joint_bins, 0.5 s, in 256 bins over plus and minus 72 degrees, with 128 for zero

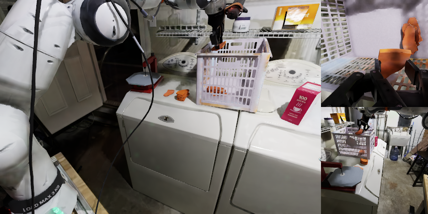R joints -8 39 0 -53 3 120 -106, 846 -118 296, 45 -3 -89, -89 -15 -44, 43. Camera 44 -455 449, 62 58 -52, 67 -75 -4

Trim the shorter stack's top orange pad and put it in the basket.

125 143 133 130 126 129 96 11
